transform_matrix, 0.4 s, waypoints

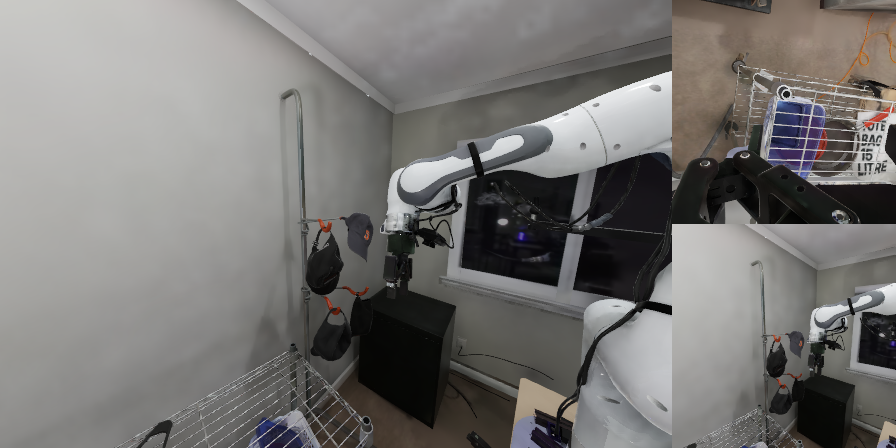R 391 83 352, -14 29 -95, -13 94 30, 88. Camera 139 564 633, 70 -70 -16, -71 -71 0
matrix: -0.982 -0.130 -0.141 0.391 -0.166 0.944 0.285 0.083 0.096 0.303 -0.948 0.352; gripper: 0.088

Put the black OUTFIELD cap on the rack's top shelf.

matrix: -0.943 -0.276 -0.188 0.487 -0.323 0.895 0.307 -0.036 0.084 0.350 -0.933 0.261
